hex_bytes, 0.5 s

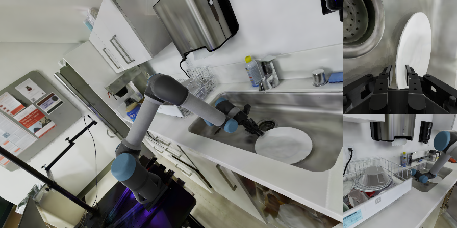R 109 717 717, 34 55 -77, 23 -84 -50, 23. Camera 751, -27 43 86, 84 54 0

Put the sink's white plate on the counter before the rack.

7FF8087EE8007F67FEFF5
